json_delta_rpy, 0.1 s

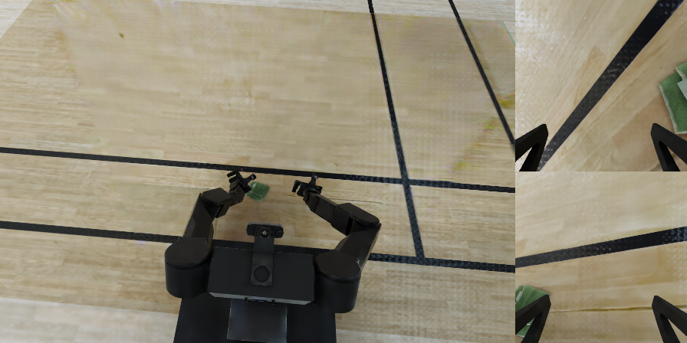R 550 -196 152, 76 14 -63, -4 -96 -27, 99. L 590 152 92, 81 2 -59, -47 -59 -66, 99. Camera -117 9 1459, 48 3 -88, 9 -100 1

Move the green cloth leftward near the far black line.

{"left": {"position": {"x": -3.6, "y": -2.0, "z": -2.9}, "rotation": {"roll": 0.0, "pitch": 0.6, "yaw": -0.2}}}
